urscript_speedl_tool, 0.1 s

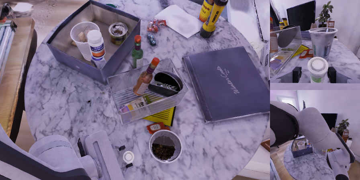R -32 596 68, 81 45 38, 42 2 -91, 48. Camera 670, 0 89 45, 100 0 0

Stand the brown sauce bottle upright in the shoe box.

speedl(in_tool([0.000, 0.000, 0.000, 0.00, 0.00, 0.00]), a=5)
rq_move(103)
